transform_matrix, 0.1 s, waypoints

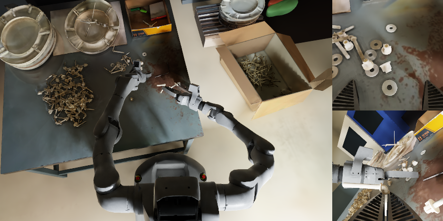R 612 33 119, 53 83 -18, 49 -47 -73, 5. L 768 186 20, 58 -5 -81, -9 -100 0, 119. Camera 4 30 1389, 34 0 -94, -2 -100 0
right matrix: 0.689 0.494 0.531 0.612 -0.301 -0.471 0.829 0.033 0.659 -0.731 -0.175 0.119; gripper: 0.005
left matrix: 0.807 -0.094 0.583 0.768 -0.077 -0.996 -0.054 0.186 0.586 -0.001 -0.810 0.020; gripper: 0.119

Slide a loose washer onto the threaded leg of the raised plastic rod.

right matrix: 0.689 0.493 0.531 0.611 -0.302 -0.470 0.829 0.032 0.659 -0.732 -0.175 0.119; gripper: 0.000
left matrix: 0.807 -0.093 0.584 0.768 -0.076 -0.996 -0.054 0.186 0.586 -0.001 -0.810 0.019; gripper: 0.120
